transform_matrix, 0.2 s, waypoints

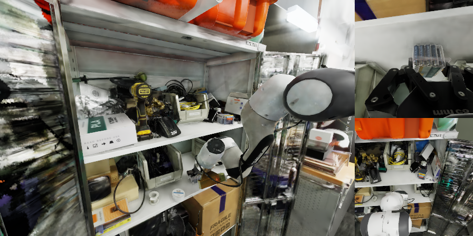R 742 23 35, 58 -15 -80, 14 99 -8, 56. Camera 166 448 529, 86 -46 -22, -47 -88 1
matrix: -0.801 0.138 0.582 0.742 0.063 0.987 -0.148 0.023 -0.595 -0.082 -0.799 0.035; gripper: 0.056

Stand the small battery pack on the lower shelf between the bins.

matrix: -0.798 0.145 0.585 0.744 0.084 0.988 -0.130 0.025 -0.596 -0.055 -0.801 0.031; gripper: 0.015
